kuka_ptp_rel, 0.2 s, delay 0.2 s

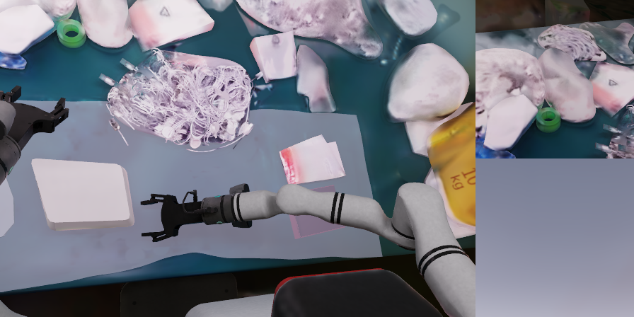R joints 47 109 -159 -66 -51 -17 -91, 237 139 29, 0 82 -58, -100 -2 -2, 63. L joints -9 -114 47 115 131 90 -151, 419 328 225, 78 -21 -60, -26 -97 0, 64. Camera 153 197 858, 24 -30 -92, -8 -95 29

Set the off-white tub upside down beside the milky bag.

R: PTP_REL {A1 3.18, A2 -9.79, A3 -2.54, A4 -11.73, A5 0.89, A6 3.67, A7 5.59}
R: GRIP(64.2)
